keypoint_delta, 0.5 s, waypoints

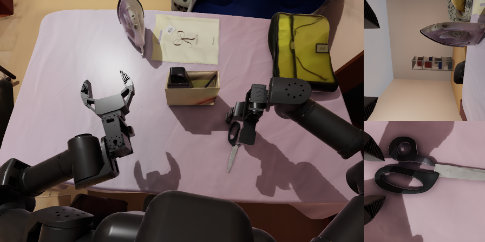R 224 835 248, 0 100 1, -97 0 22, 52. L -231 578 327, -31 4 95, -95 1 -31, 94. Camera 852, 0 96 29, 100 0 0

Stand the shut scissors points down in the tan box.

R499503501450501510552501486 L500500500500500500500500500
